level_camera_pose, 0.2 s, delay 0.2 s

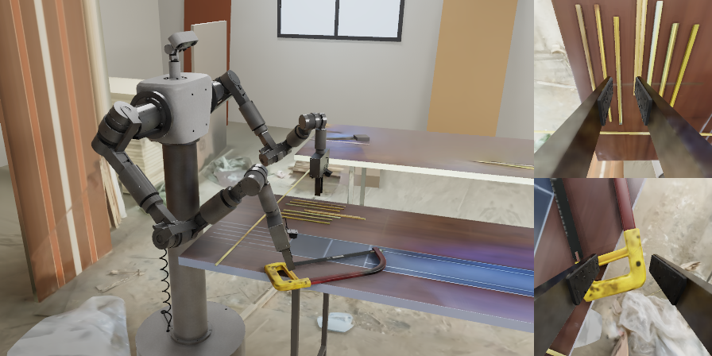R 72 786 1381, 31 95 2, 8 0 -100, 62. L 223 780 1968, 0 100 -1, -34 -1 -94, 26. Camera 867, 0 34 94, 100 0 0
R518697595531595502508500400062 L556695742500600499466499406026

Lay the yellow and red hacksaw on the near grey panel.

R542703598532594509527500404060 L561694772500600499466500406025
